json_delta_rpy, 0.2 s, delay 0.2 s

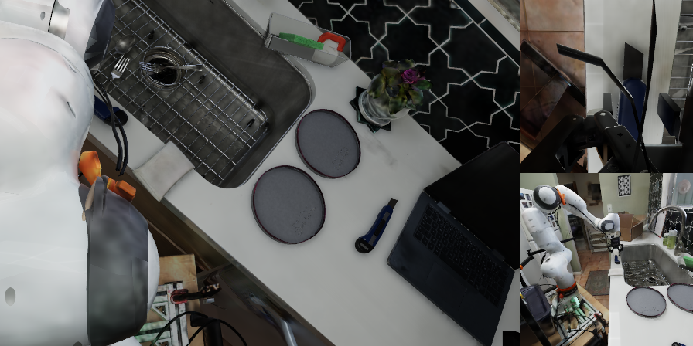R 11 471 34, -3 0 -100, 69 72 -2, 48. Camera 1 0 856, 40 29 -87, 92 -12 38

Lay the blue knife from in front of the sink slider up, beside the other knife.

{"arm": {"position": {"x": 0.3, "y": 0.3, "z": -4.6}, "rotation": {"roll": 0.0, "pitch": 0.0, "yaw": 0.2}}}
